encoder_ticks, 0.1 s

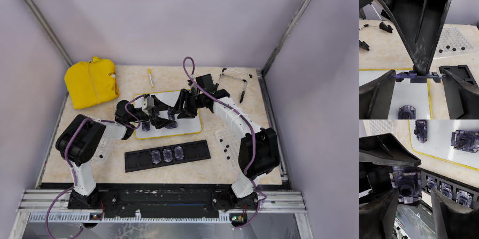R joints 21 101 80 -34 -36 37, 342 -46 176, 21 72 -66, 3 -68 -73, 45. L joints -26 114 50 74 58 -10, 340 -26 169, 9 -99 10, -100 -9 2, 64. Camera -82 -48 931, 46 -2 -89, 0 -100 2
2291,3192,2958,1661,1640,2464,45,1754,3340,2614,2895,2709,1934,64

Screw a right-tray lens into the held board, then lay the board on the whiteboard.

2254,3177,3012,1575,1621,2391,46,1756,3340,2611,2890,2704,1937,24
